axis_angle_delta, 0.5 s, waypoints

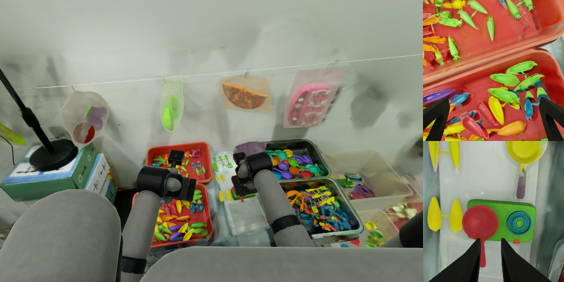R 476 -50 63, 27 8 -96, 27 -96 0, 21. L 440 179 128, 47 -7 -88, -17 -99 -1, 89. Base. Camera 65 59 739, 70 1 -71, 1 -100 -1

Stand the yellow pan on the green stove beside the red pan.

right position: 6.2 -1.1 -0.4; rotation: 0.21 -0.01 -0.98 4.1; gripper: 2.1
left rotation: 0.91 -0.36 0.22 0.1
base: 0.0 0.0 0.0
